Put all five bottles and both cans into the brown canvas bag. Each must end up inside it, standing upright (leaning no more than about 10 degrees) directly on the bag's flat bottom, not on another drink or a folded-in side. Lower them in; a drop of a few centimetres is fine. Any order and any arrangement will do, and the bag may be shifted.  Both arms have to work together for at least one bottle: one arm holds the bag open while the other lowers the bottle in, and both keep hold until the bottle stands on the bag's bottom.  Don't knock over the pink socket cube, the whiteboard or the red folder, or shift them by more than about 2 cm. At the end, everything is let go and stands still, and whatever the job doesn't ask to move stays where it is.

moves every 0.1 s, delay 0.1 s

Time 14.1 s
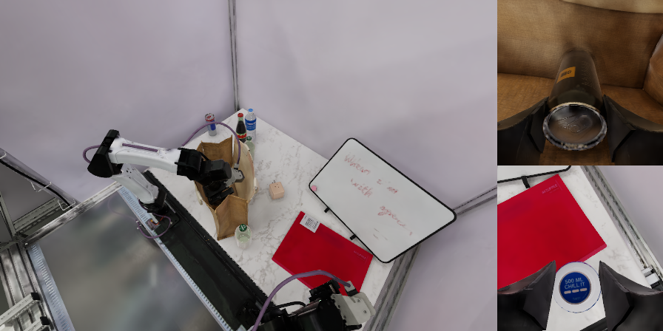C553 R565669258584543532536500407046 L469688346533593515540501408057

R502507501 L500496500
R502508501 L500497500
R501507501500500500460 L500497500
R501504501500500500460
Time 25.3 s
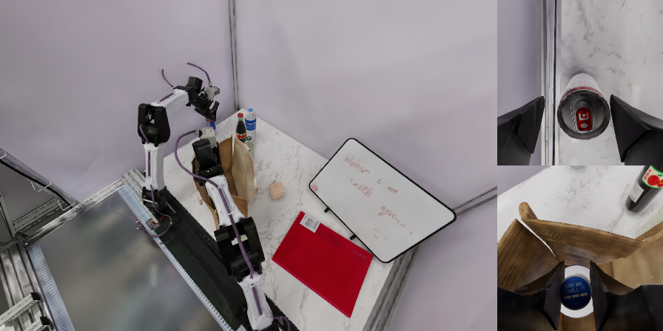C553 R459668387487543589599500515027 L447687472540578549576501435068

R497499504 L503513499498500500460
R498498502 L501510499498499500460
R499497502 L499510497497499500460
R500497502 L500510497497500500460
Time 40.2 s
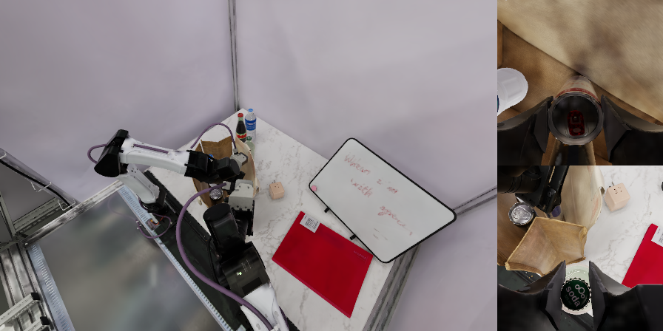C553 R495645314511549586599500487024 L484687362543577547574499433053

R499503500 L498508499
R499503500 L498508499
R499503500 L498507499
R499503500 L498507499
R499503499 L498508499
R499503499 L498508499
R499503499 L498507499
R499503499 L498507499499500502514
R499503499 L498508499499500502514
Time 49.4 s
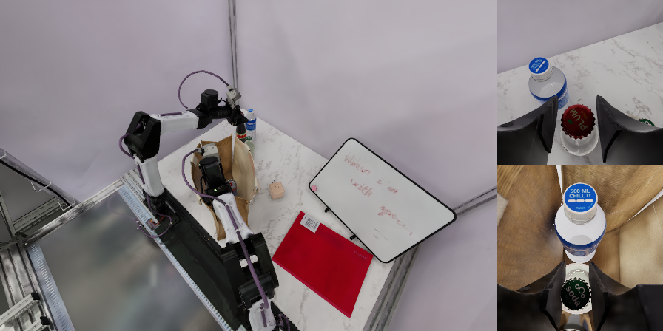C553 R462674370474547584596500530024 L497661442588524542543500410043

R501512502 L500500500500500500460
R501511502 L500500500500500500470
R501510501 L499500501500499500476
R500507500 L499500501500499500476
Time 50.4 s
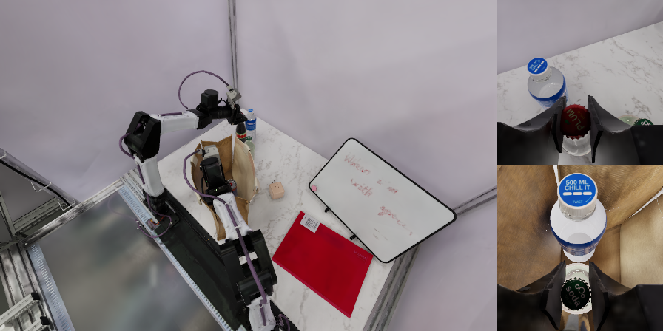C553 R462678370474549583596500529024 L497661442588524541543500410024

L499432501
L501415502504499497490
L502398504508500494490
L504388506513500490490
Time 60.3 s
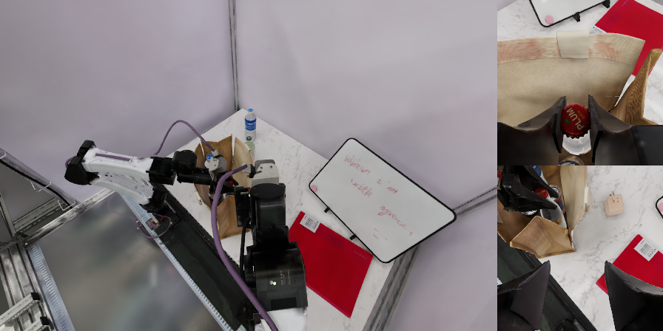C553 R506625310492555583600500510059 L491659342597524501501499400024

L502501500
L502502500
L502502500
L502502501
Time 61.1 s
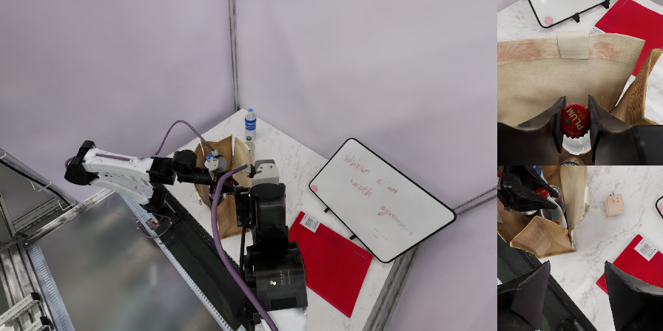C553 R506625310492555583600500510059 L491659343597524500500500400024

L502498500
L501498500
L501497500
L501496500
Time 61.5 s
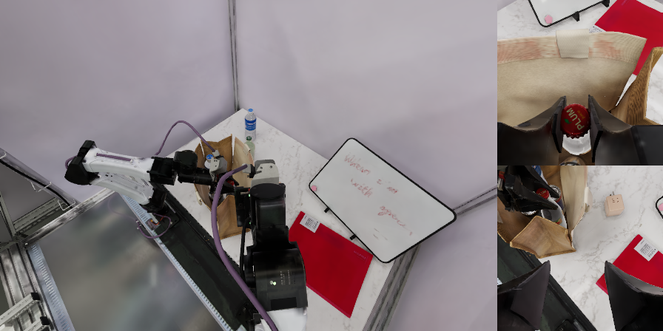C553 R506625310492555583600500510059 L491660342597525500500500400024

L501496500
L501496500500500498522
L501496500500500498522
L501496500500500498521
L497511500500500505500
L495527500500500512500
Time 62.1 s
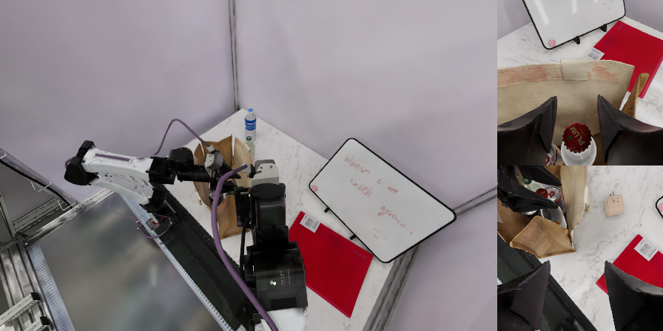C553 R506625310492555583600500510059 L493651343599511500500500400045

L494532500500500514500
L494532500500500514500
L494531500500500514500
L494527500500500512500
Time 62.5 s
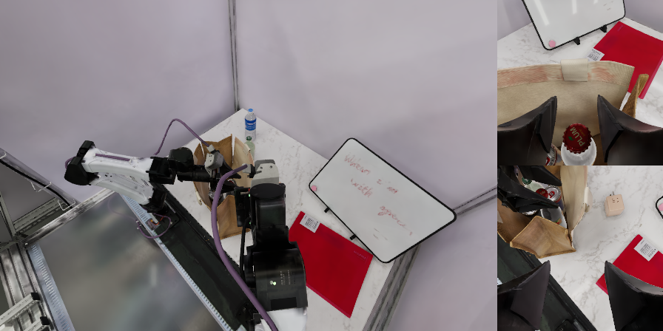C553 R506625310492555583600500510059 L493653343599514500500500400045

L495514500500500510500
L495500500500500507500
L497478500500500505500
L498461501500500503500
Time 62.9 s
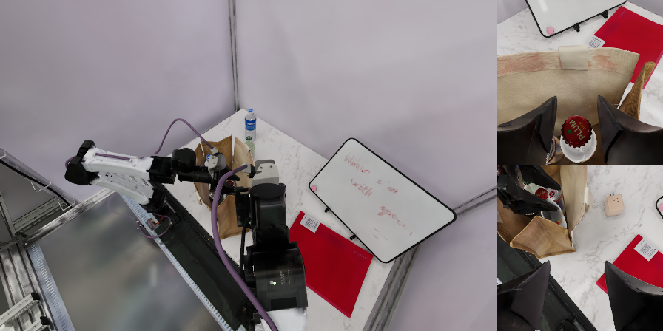C553 R506625310492555583600500510059 L492654343598520500500500400045

L503460515500495504508
L506469528500490506508
L512490553500481511512
L516503571499475514507
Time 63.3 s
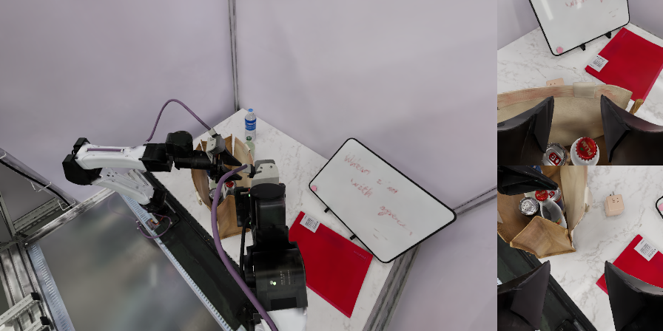C553 R506625310492555583600500510059 L495637347598517505505500400053

L517510585498472514507
L516513591498470513500
L512514592497472511500
L510514590496474510500
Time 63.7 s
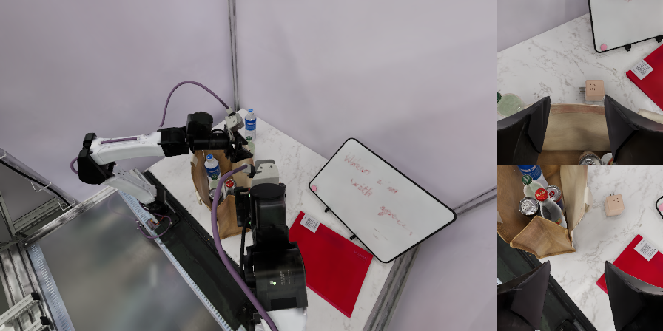C553 R506625310492555583600500510059 L503637373591528530531501405060

L506514591496477508500
L504515590496478506500
L501516588496481504500
L499517587496483503500
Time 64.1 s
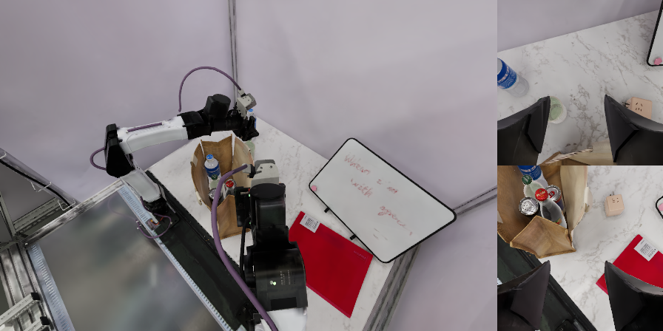C553 R506625310492555583600500510059 L506641404579535550553502415060

L497517586497485501500
L496516585498486499500
L494514582500489498500
L495510580502490496500
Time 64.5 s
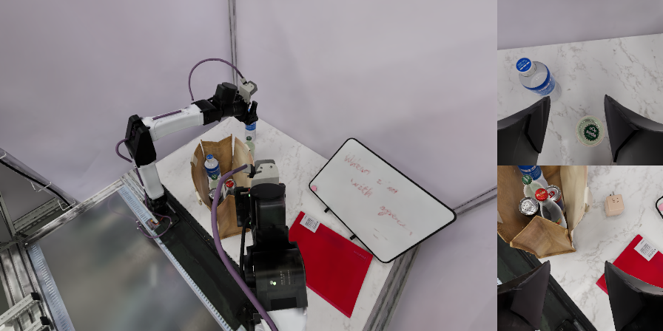C553 R506625310492555583600500510059 L505648433567540563568502427060

L496509569503493494500
L498509558504495494500
L503508536504498495500
L507506521504500496500
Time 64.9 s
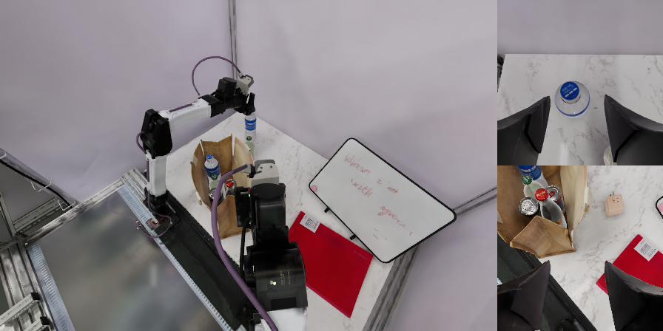C553 R506625310492555583600500510059 L501655456561538570575501434060

L508498508503501497500
L507493503503501497500
L506492501503501497500
L505493501503501498500
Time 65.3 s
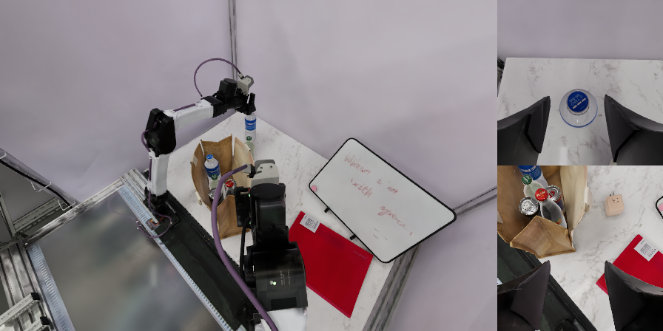C553 R506625310492555583600500510059 L502657459561536570575500434060

L504495500
L504496499
L503497499
L502498500
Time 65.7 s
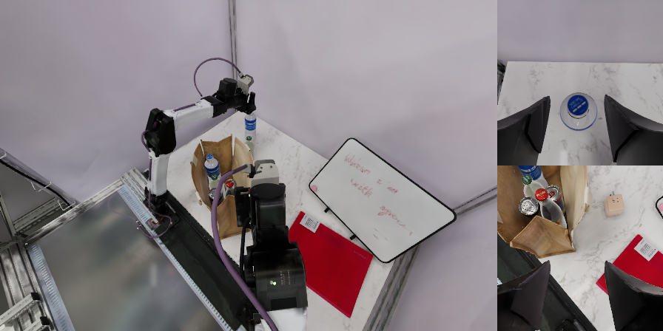C553 R506625310492555583600500510059 L503656460562534571575501434060

hold
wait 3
L501505501
L502509502
L505519505
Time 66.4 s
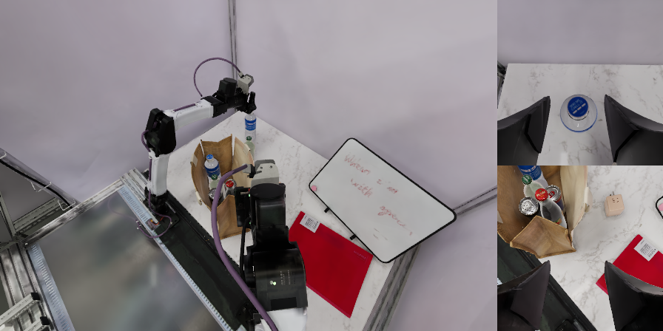C553 R506625310492555583600500510059 L503656460562533571575501434060

L507529507
L508537509
L508543510
L506539507
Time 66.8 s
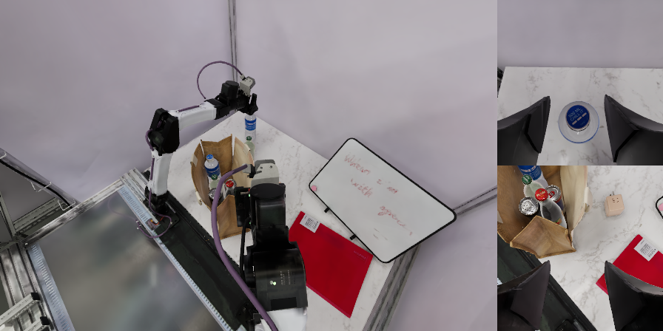C553 R506625310492555583600500510059 L506660463563532571575501434060

L504533505
L501522501498500501485
L499514499498500501485
L498511498498500501488
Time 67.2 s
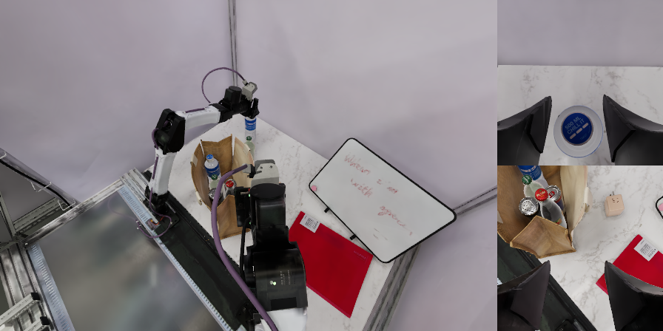C553 R506625310492555583600500510059 L508667465562532571575501434052

L498511497
L498512497
L498512497
L497512498498499501460
L498511498498499501460
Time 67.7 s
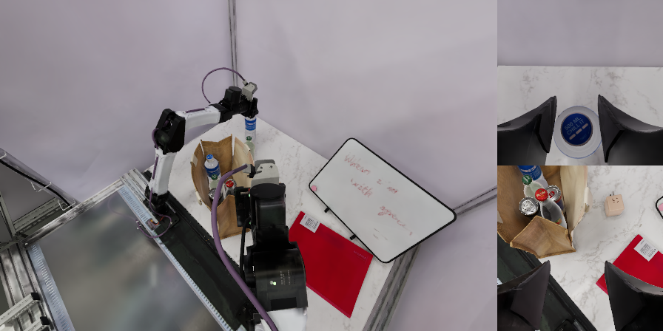C553 R506625310492555583600500510059 L508668465563532571575501434040

L499506498499500501466
L498505499499499501474
L498505499498499501474
L498505499498499501474
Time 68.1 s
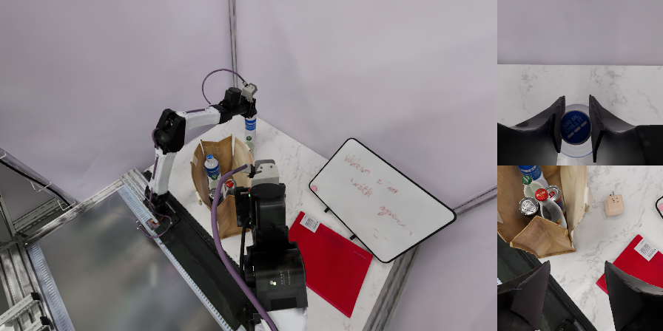C553 R506625310492555583600500510059 L508669465563532571575501434026

L498500499
L498495499
L498481498
L498467498
L498450499
L500434500
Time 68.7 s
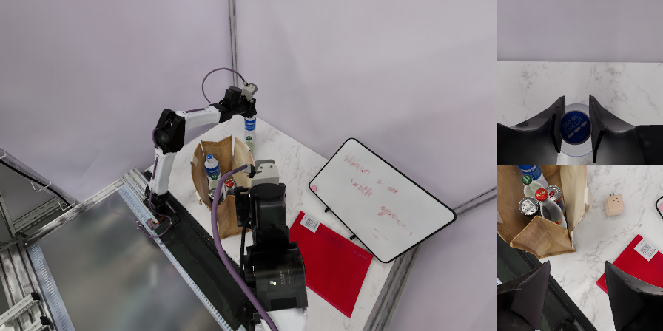C553 R506625310492555583600500510059 L507669464562537570575500433026

L502421502504500496490
L503407504508500493490
L504406505511500490490
L504410505512500489490
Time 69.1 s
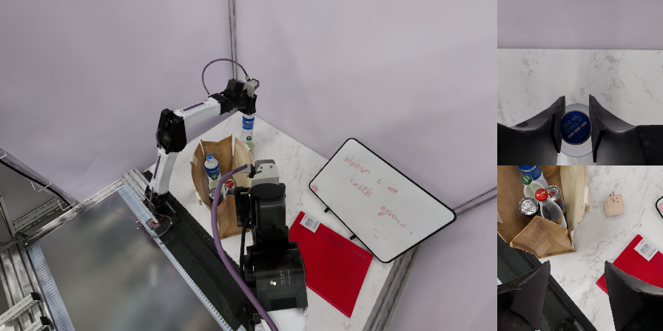C553 R506625310492555583600500510059 L506664463559547566575500433026

L503425504512499489490
L503438504511499490490
L503445505510499491490
L504444505511500490490
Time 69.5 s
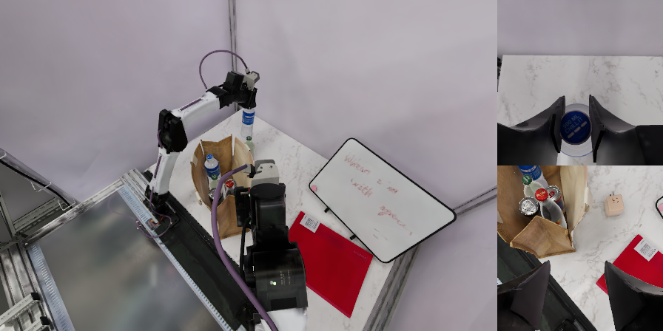C553 R506625310492555583600500510059 L506658463559547566575500433026

L505438506513500488490
L505433507514500487490
L505432507515499487490
L505435506514499487490
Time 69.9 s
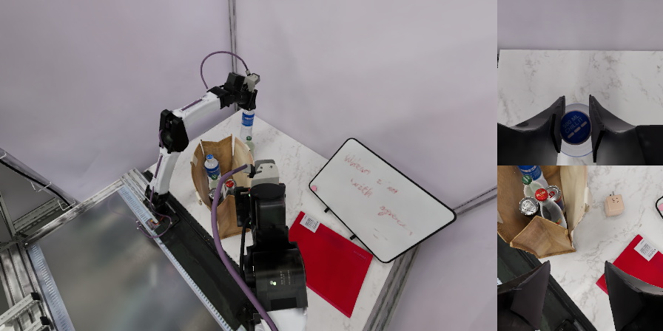C553 R506625310492555583600500510059 L506657463559547566575500433026

L504447504512500489490
L501460502508500492490
L499470500506500495490
L499478499504500496490
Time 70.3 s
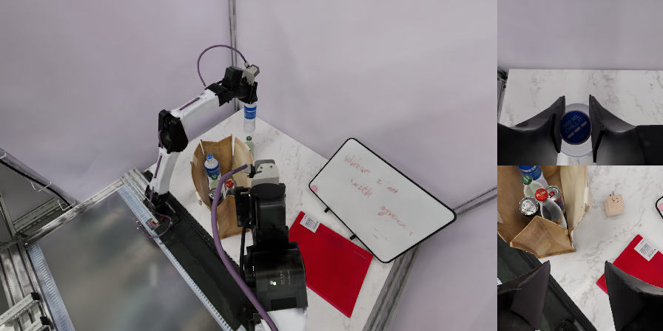C553 R506625310492555583600500510059 L508648465561538569575500433026

L500487498502500498490
L500496499
L501504500
L500509501
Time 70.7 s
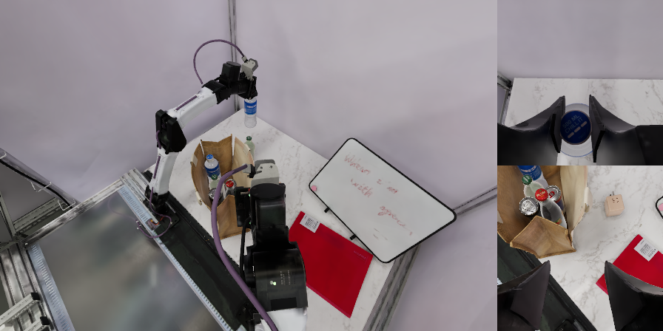C553 R506625310492555583600500510059 L507641465563533571575500434026

L501509501
L501509501
L501509501
L500509501
L500509501
L500510501
L501509501
L498505496
L496500491498498502490
L488488478497497502490
L481474464496495503490
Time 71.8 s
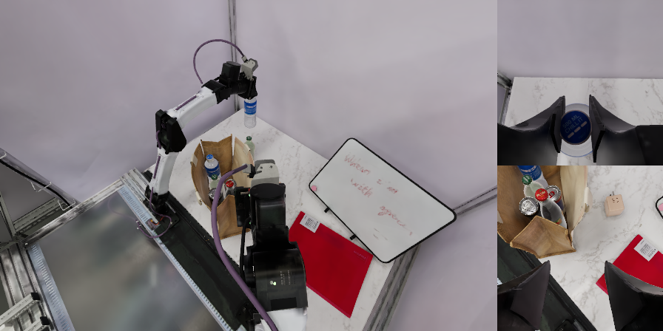C553 R506625310492555583600500510059 L507642464562534571575500434026

L472455446497495502490
L464437432499495501490
L459428426502496499490
L456430428503496499490
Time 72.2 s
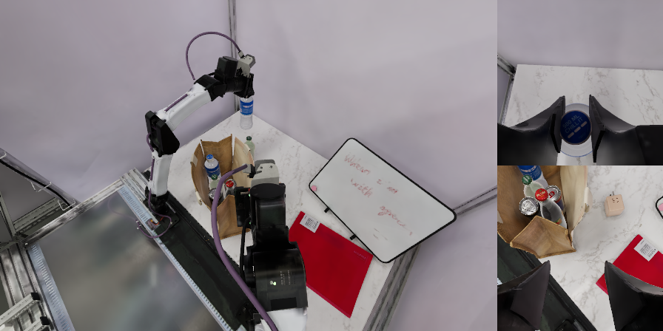C553 R506625310492555583600500510059 L502629451559536572577500436026

L456443432503498499490
L458458437501499501490
L460471438500502502490
L463476438501504502490
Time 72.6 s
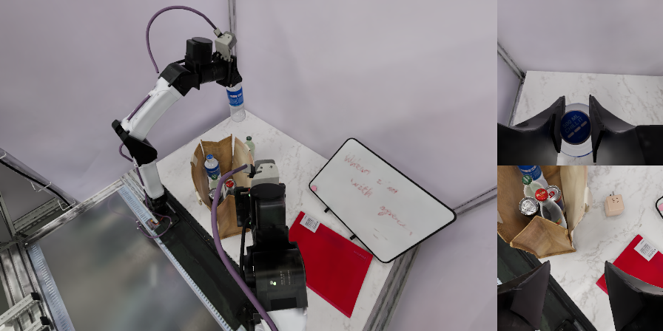C553 R506625310492555583600500510059 L489601428563524574577499436026

L464479433501508502490
L464481429501511501490
L468497424497517504490
L473515420494523507490
